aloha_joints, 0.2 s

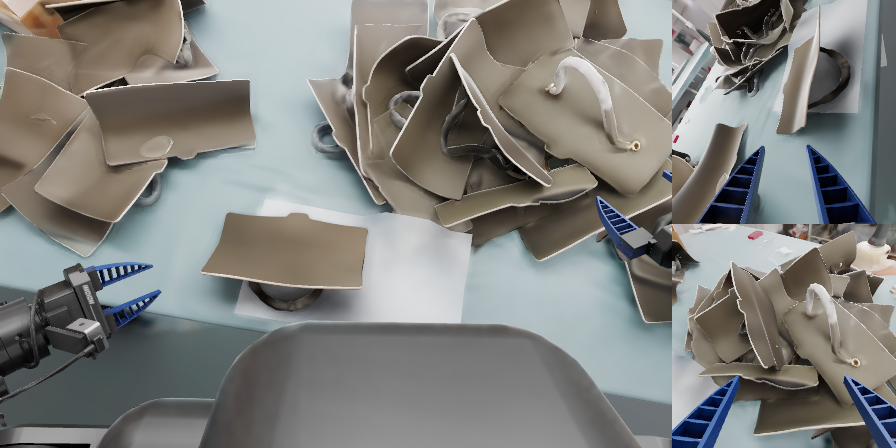R joints 38 -59 -33 -117 77 -40 46, 345 -415 250, 77 31 -56, 38 -93 0, 102. L joints 25 29 31 -100 -76 -84 45, 226 296 140, 47 -76 -45, -80 -16 -57, 41. Camera 130 1 893, 25 0 -97, 2 -100 0
[0.437, 0.511, 0.545, -1.748, -1.318, -1.464, 0.782, 0.41, 0.664, -1.028, -0.582, -2.051, 1.343, -0.692, 0.806, 1.00]

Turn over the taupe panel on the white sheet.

[0.368, 0.515, 0.421, -1.634, -1.306, -1.484, 1.050, 0.39, 0.664, -1.028, -0.582, -2.051, 1.343, -0.692, 0.806, 1.00]
